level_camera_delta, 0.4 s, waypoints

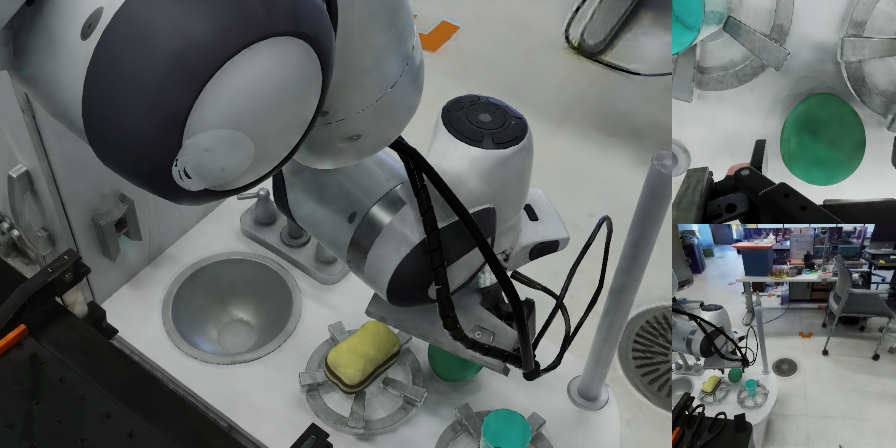R 132 825 561, 4 100 7, -89 0 46, 87. Camera 878, 0 75 66, 100 0 0

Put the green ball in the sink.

R503521503500499500501
